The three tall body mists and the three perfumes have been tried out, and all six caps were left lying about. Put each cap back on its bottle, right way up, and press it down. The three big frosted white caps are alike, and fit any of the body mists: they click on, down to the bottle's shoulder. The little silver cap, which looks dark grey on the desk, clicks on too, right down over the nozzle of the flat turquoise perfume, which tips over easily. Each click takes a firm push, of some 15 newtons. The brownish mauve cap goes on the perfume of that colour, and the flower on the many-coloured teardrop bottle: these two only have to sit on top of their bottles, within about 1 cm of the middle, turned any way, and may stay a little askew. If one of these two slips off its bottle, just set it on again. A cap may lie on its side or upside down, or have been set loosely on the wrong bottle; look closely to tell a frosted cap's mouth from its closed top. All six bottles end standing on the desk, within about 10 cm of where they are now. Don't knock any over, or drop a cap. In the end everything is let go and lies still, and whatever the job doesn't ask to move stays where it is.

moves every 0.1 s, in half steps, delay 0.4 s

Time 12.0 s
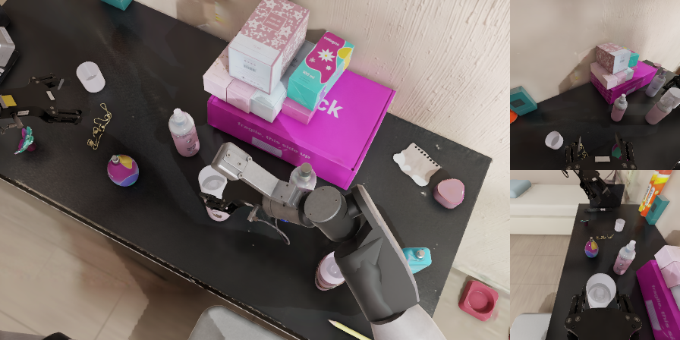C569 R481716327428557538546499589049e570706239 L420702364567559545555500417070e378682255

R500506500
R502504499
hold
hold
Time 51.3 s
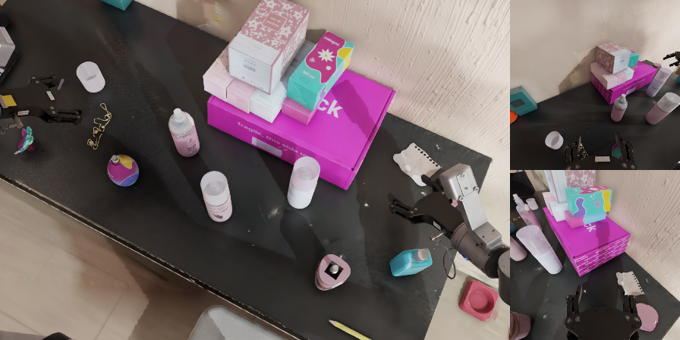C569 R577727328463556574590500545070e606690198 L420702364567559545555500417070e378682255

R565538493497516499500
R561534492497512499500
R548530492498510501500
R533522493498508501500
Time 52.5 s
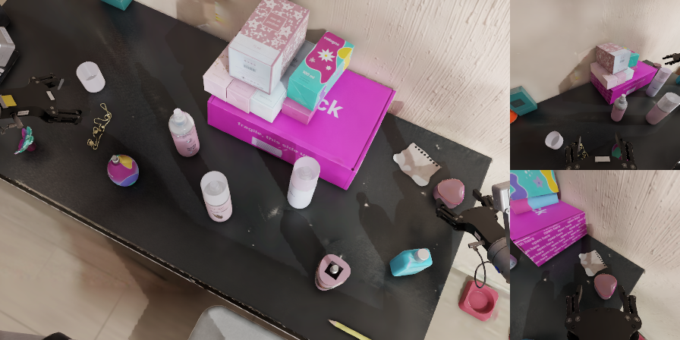C569 R603738327480556580597500524070e605692194 L420702364567559545555500417070e378682255

R511512496
R505510496
R503510495
R503510495
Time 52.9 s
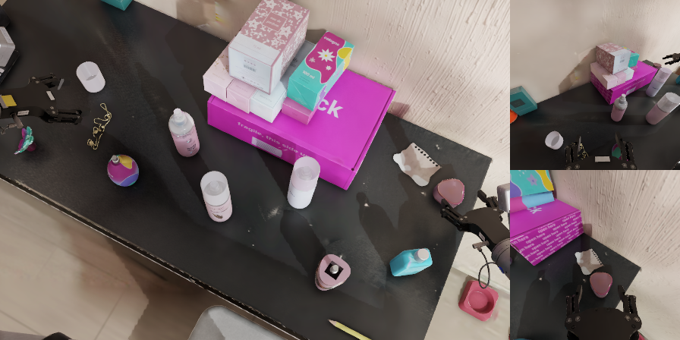C569 R606739326482557580598500522070e605693194 L420702364567559545555500417070e378682255

R503508497
R503504497
R499504498
R499502498
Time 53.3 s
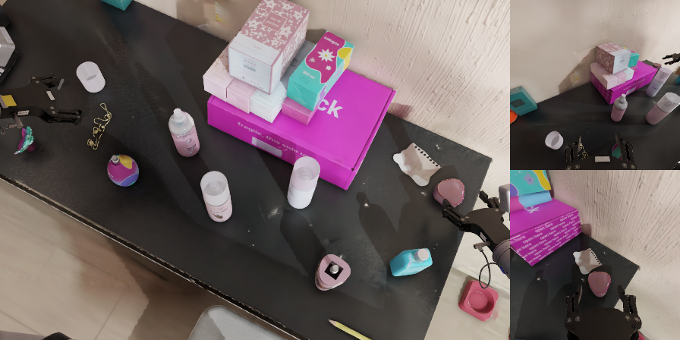C569 R606740326482557580598501521070e605693194 L420702364567559545555500417070e378682255

hold
hold
hold
R498514511
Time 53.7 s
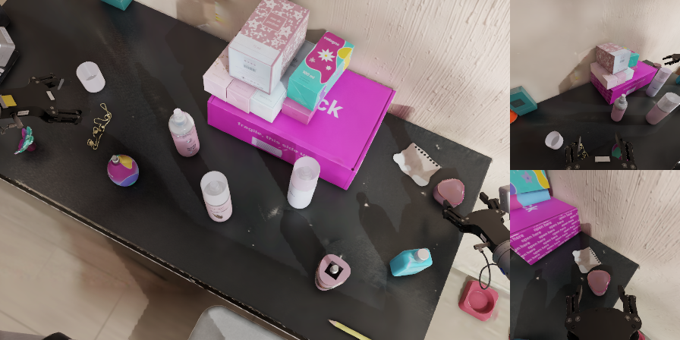C569 R607741326482557580598501521070e605693194 L420702364567559545555500417070e378682255

R495528523501498497500
R491536530
R493532528
R494526525
R497520522
R499512515
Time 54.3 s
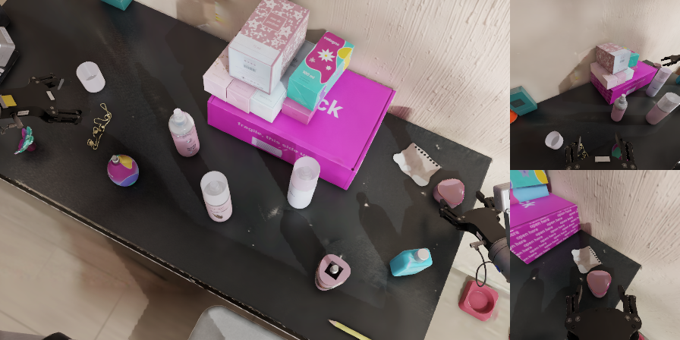C569 R606746329482557580598499522070e603695197 L420702364567559545555500417070e378682255

R498510511
R499510511
R498510511
R500510513
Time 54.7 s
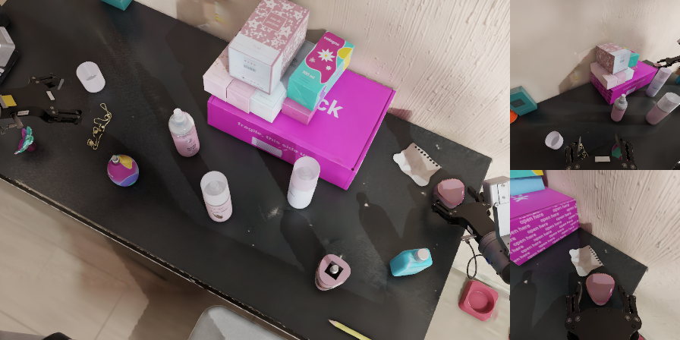C569 R605750333482557580598500522070e602697202 L420702364567559545555500417070e378682255

R498508513
R498510511
R499504509
R499502504
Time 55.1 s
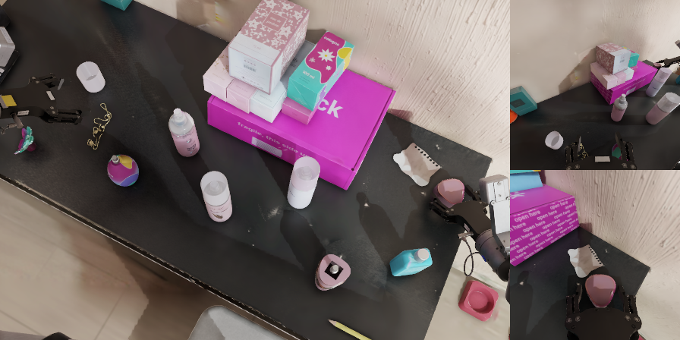C569 R605753334482557580598500522070e601698204 L420702364567559545555500417070e378682255

hold
hold
hold
hold
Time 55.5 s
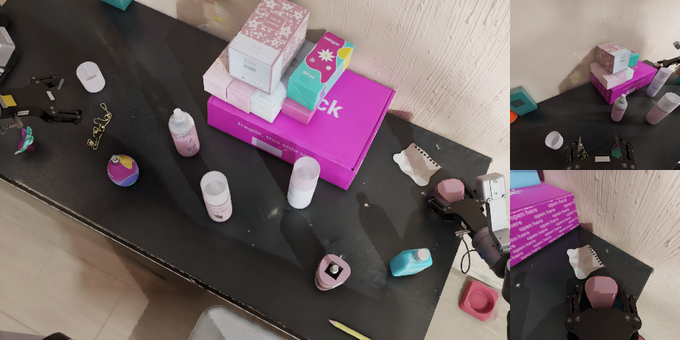C569 R604754336482557580598500522070e600699205 L420702364567559545555500417070e378682255

R501498502500500500460
R503498501500500500460
R500498500500500500460
R500500500500500500460
R500500500500500500460
R500500500500500500460
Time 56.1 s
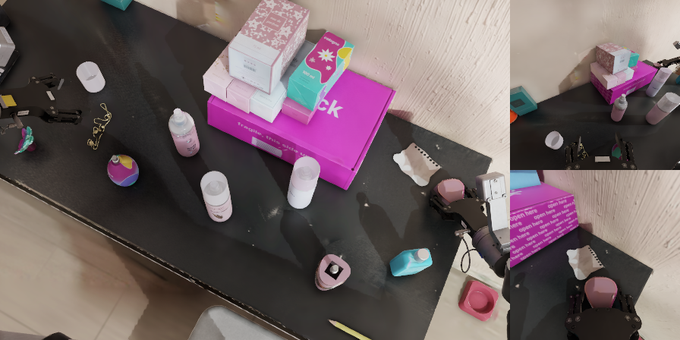C569 R605754336482557580598500522055e600699205 L420702364567559545555500417070e378682255

hold
hold
hold
hold
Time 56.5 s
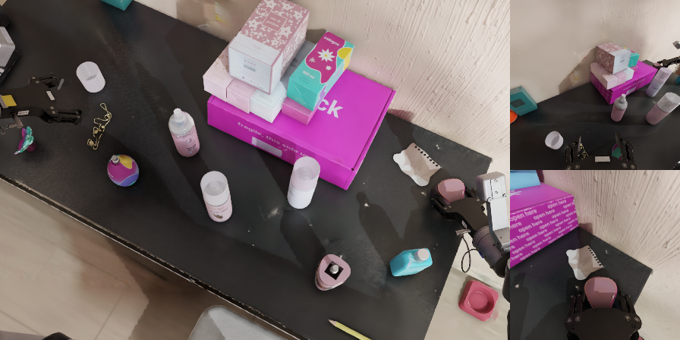C569 R605754336482557580598499522055e600698205 L420702364567559545555500417070e378682255

R494474494500498500490
R488450489
R475422475502486499490
R461414458500476500490
R459410453502472499490
R457412455502468499490
R457420455501466497490
R462422458501466497490e514472487
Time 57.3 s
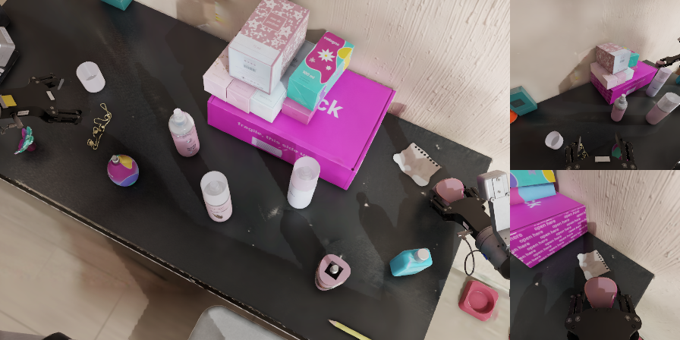C569 R598742331474558577595501531055e604694200 L420702364567559545555500417070e378682255

R459430455502466499490e509478490
R458432457502466499490
R457446455501468497490
R458452457502470499490
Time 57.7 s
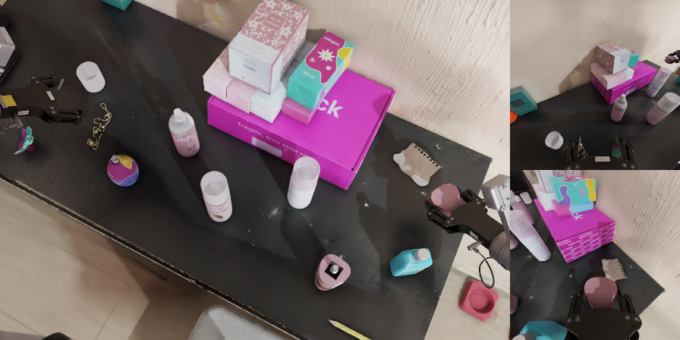C569 R588726321456558569584500554055e608687196 L420702364567559545555500417070e378682255

R468470467500478500490
R465480465501478497490
R455484454502474499490
R461486460500478500490
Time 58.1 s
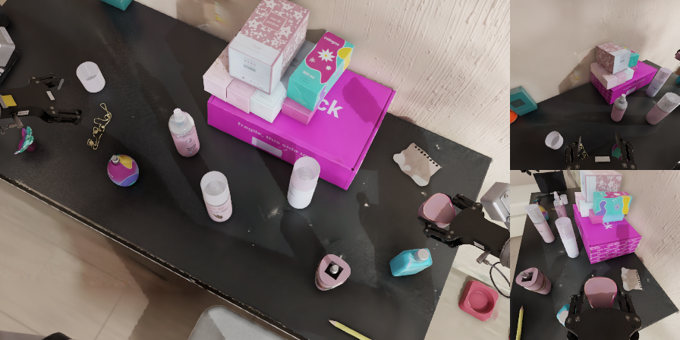C569 R578715312440557556569501572055e609683194 L420702364567559545555500417070e378682255

R461496460500480500490
R452504453500476500490
R455510454500478500490
R455514456499480498490
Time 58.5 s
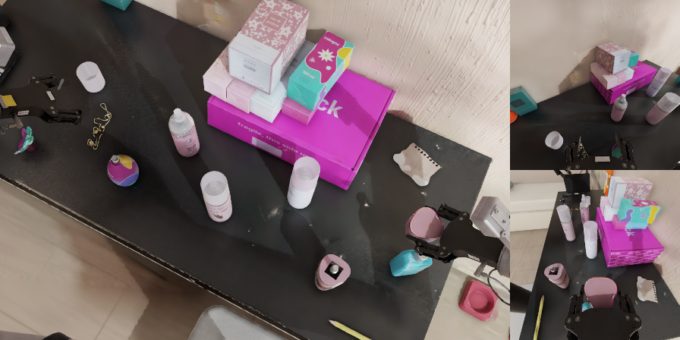C569 R571712304432557546556500583055e610681193 L420702364567559545555500417070e378682255

R457516455497482499490
R461516460498484501490e504486488
R470514468500488500490e505484490
R485508480500494500490
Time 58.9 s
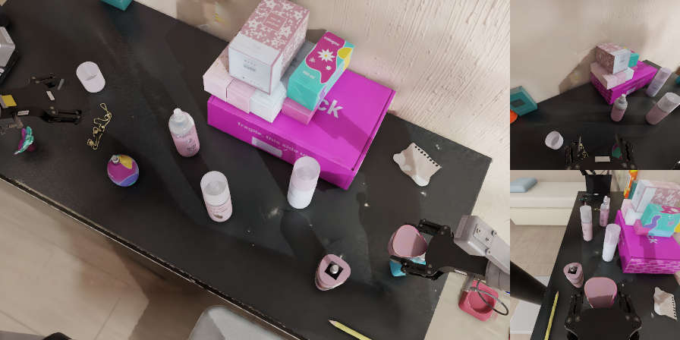C569 R561713296426557536543499590055e610680192 L420702364567559545555500417070e378682255

R487504486500496500490
R487506486500496500490
R486506484
R489506487500496500490
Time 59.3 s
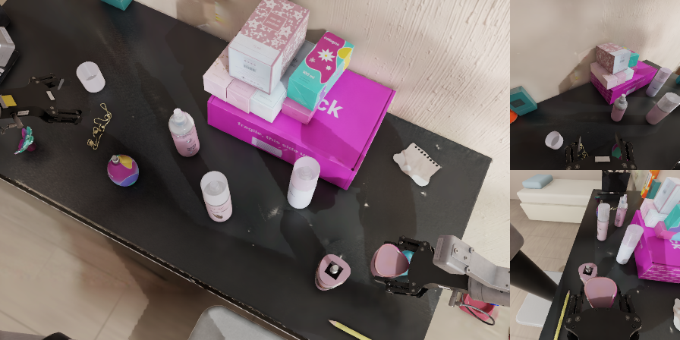C569 R555715289423557529535500594055e611679190 L420702364567559545555500417070e378682255

R489506487e503484497
R490506489500496500490e506482498
R492502488
R490500491500498500490
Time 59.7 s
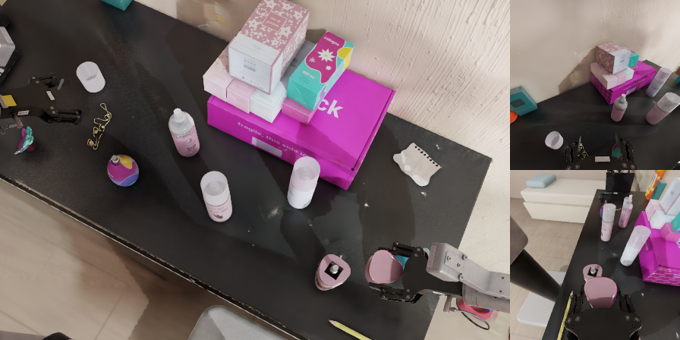C569 R553716287422557527533500595055e611678189 L420702364567559545555500417070e378682255

R494500494
hold
hold
hold
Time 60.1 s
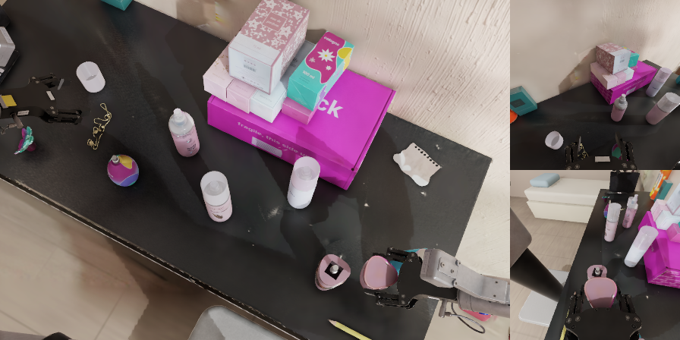C569 R551717285422557525531500595055e611676188 L420702364567559545555500417070e378682255

R482502504500498500490
R465502510500496500490
R454500514500492500490
R456500515500492500490
R463500515500492500490
R472500512
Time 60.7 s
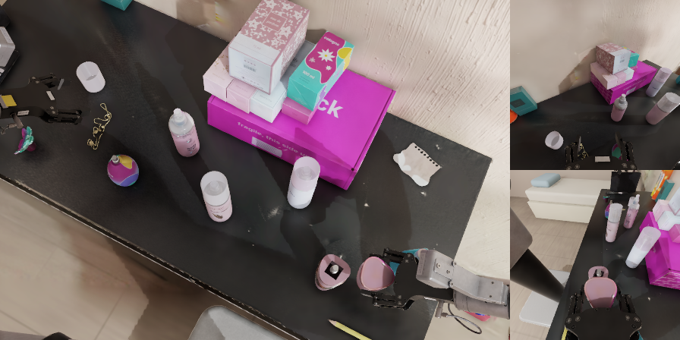C569 R547718285422557524530500596055e611677190 L420702364567559545555500417070e378682255

R482498508
R485502507502498499490
R485504505e503490514
R487504506e503488514
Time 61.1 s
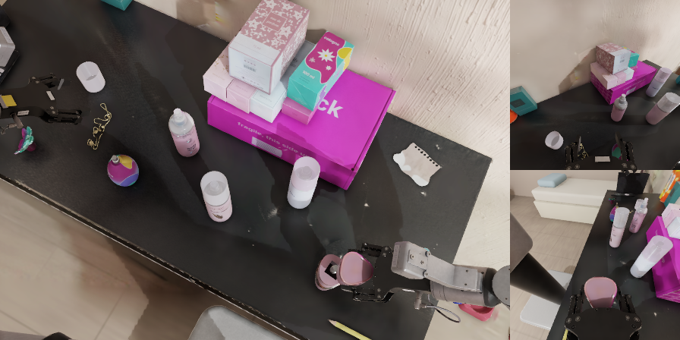C569 R540718287420557520525501597055e611680195 L420702364567559545555500417070e378682255

R491502505500498500490
R489502506
R487504506500498500490
R493502504
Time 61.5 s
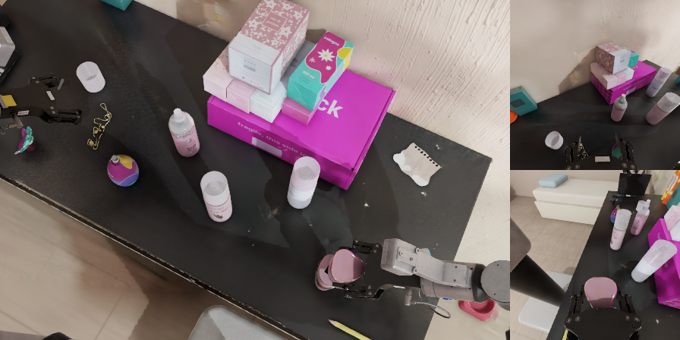C569 R537719288420557520524500597055e610680197 L420702364567559545555500417070e378682255

R497500505
R501500504
hold
hold
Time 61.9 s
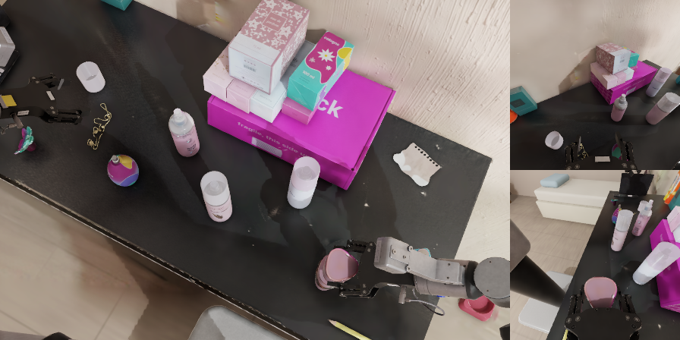C569 R535719289420557518523501597055e610680199 L420702364567559545555500417070e378682255

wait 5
R501506502502498499490
R501510504
R499510503
R498512501
R499514498
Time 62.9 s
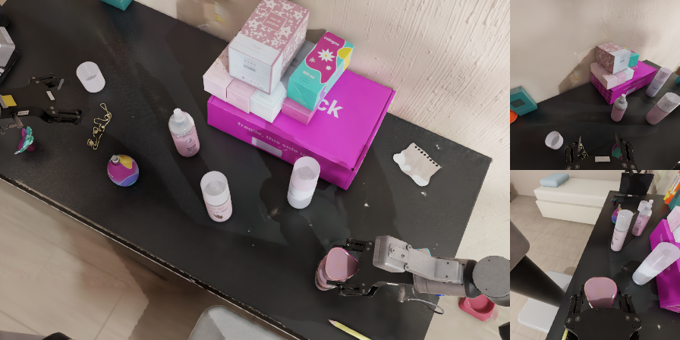C569 R535720290420557519523500597055e610680200 L420702364567559545555500417070e378682255

R499512498
R499512498
R499514498
R499512498e504492499
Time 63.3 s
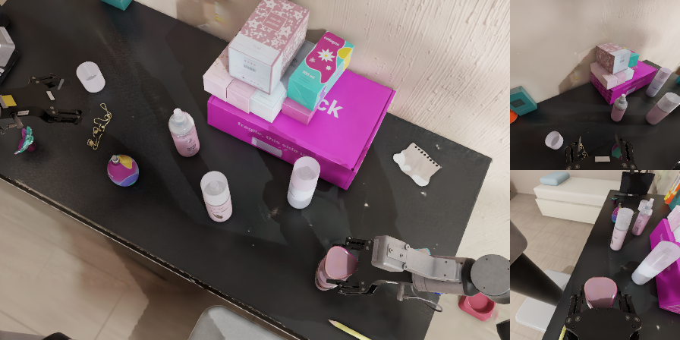C569 R535722290420557518522499598055e610680200 L420702364567559545555500417070e378682255

R499512498e504490499
R502512499
R502510499
R502512499
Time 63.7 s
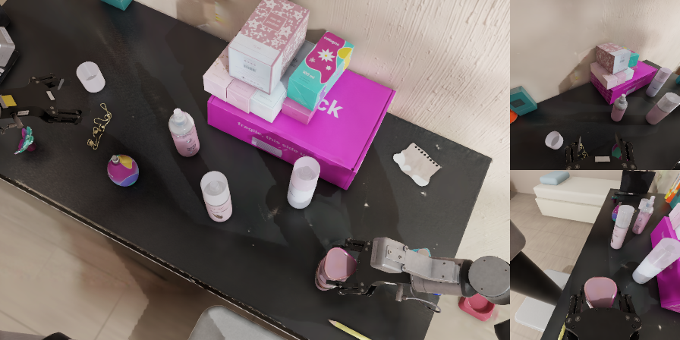C569 R535724290420557518522500598055e610681200 L420702364567559545555500417070e378682255

R500514500
R502514499
R500500500
R500500500500500500490
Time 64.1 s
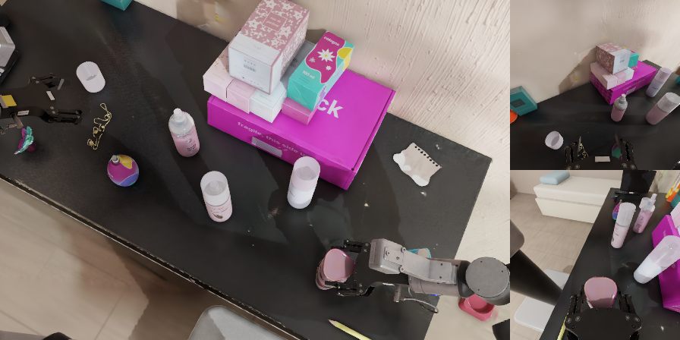C569 R535726290420557518522499598055e610680201 L420702364567559545555500417070e378682255

R500500500
hold
hold
hold
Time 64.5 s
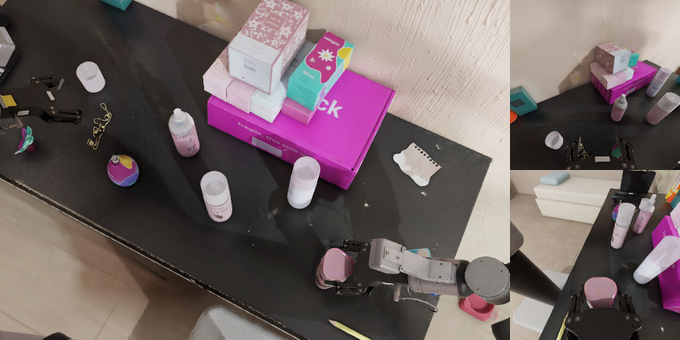C569 R535726290420557518522499598055e610680201 L420702364567559545555500417070e378682255

R501500496
R501500491497502499490
R503506490496502499490
R504514492496502499490
R504520492
R505524490495502497490
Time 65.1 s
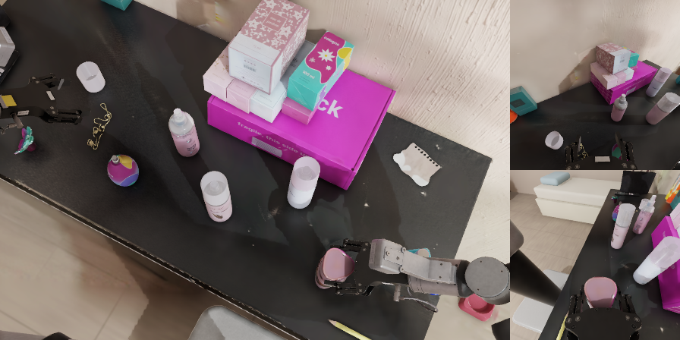C569 R535726290420557519522499597055e610680201 L420702364567559545555500417070e378682255

R508530487492502496490
R508534487490502497490
R508532487492502496490
R509530489493502498490
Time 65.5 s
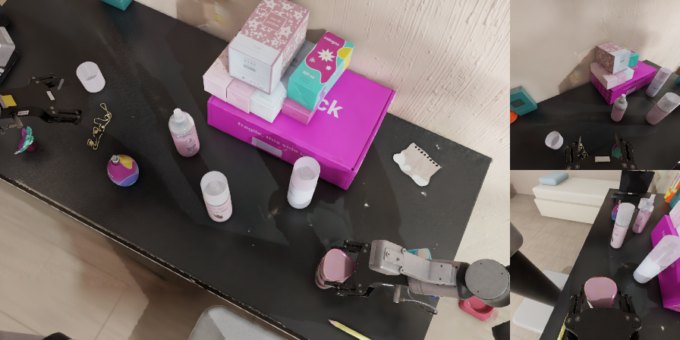C569 R535726290420557520523499597055e610680200 L420702364567559545555500417070e378682255

R510534486490502497490
R500500500500500500490
hold
R501504497
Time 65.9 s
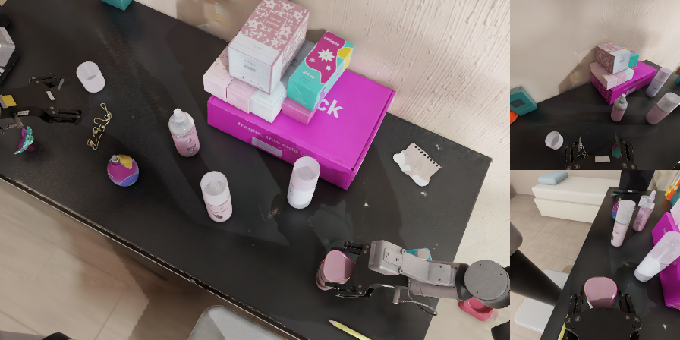C569 R535727290420557519523500597055e610680200 L420702364567559545555500417070e378682255

R501504497
R501504497500500500516 L481518494505498503460
R501504497500500500516 L460534488510498503460
R511492496497500499514 L446548485512494504471
R521476495 L444548483513492508490e497500446
R525468498 L447546482515494508500e495492447
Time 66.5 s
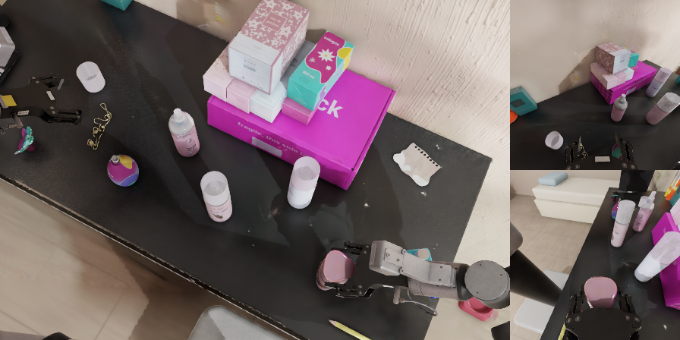C569 R535727290420557519523500597056e610680199 L419703363567559545555502417059e379683253

R535458497 L446550478516494509500
R542448494 L443554481517492511500
R543450496 L450548483516494509500
R535458497 L452544483518494509500e507506459
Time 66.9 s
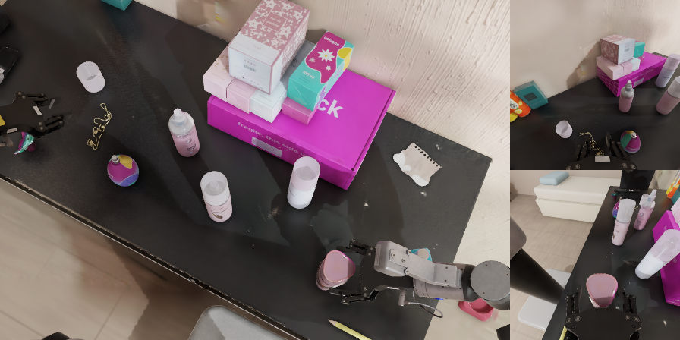C569 R538725288420558518523502597070e611679198 L409711361562556554557514419031e379686245

R530462496 L446548483518492511500e509506459
R527468497 L451548481514494510500
R515480501e504478494 L452546483516494509500
R505490503e504480499 L448546484518492511500
